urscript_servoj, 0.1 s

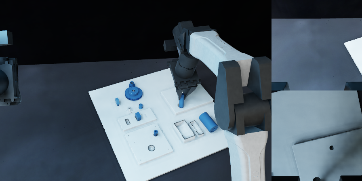R joints 5 129 112 -57 0 0, 461 -212 60, 27 2 -96, 8 -100 0, 13. L joints 0 73 73 -42 1 1, 340 244 227, 74 -3 -67, -3 -100 1, 23. Camera -119 3 709, 69 -8 -72, -10 -99 1
servoj([0.0827, 2.2478, 1.9530, -0.9981, -0.0008, 0.0064]) # right
rq_move(210) # right
servoj([-0.0061, 1.2818, 1.2690, -0.7271, 0.0229, 0.0096]) # left
rq_move(176) # left

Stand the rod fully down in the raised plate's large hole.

servoj([0.0808, 2.2589, 1.9539, -0.9681, -0.0099, 0.0043]) # right
rq_move(255) # right
